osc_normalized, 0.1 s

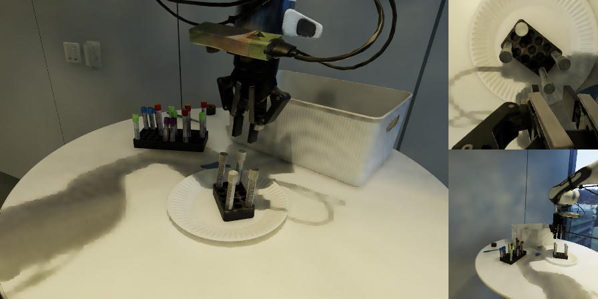R 425 -199 136, -5 8 -100, 29 96 6, 30. Camera -57 -355 346, 83 34 -44, 39 -92 3

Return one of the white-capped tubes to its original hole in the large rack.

[0.000, -0.001, -0.020, -0.006, 0.004, 0.003, 0.31]
